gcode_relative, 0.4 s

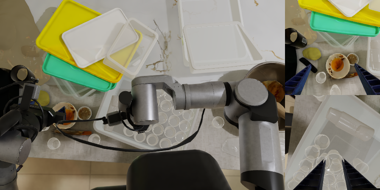R 292 34 89, -3 17 -98, 98 18 0, 40. L 346 324 174, 55 -14 -82, -26 -97 -1, 103. Camera 140 23 1068, 23 -2 -97, -8 -100 0

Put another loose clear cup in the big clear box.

T1 G91 G1 X0.6 Y0.5 Z0.3 A0.0 B0.0 C0.0 S37.7
